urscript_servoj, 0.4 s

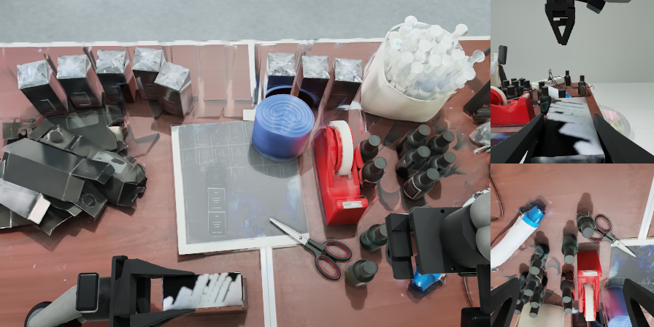R joints -5 74 -7 -141 -24 -51 -92, 312 -180 222, 1 0 -100, -1 100 0, 89. L joints 3 50 -40 -79 58 -55 -87, 283 112 132, 2 -97 24, -100 -3 -1, 43. Camera 228 63 745, 36 -5 -93, -3 -100 4
servoj([-0.0840, 1.2877, -0.1193, -2.4649, -0.4146, -0.8835, -1.5972]) # right
rq_move(3) # right
servoj([0.0606, 0.8652, -0.6991, -1.3794, 1.0080, -0.9593, -1.5112]) # left
rq_move(134) # left

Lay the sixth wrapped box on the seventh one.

servoj([0.0486, 0.9409, -0.7194, -1.4397, 0.9799, -0.9618, -1.4435]) # left
rq_move(12) # left
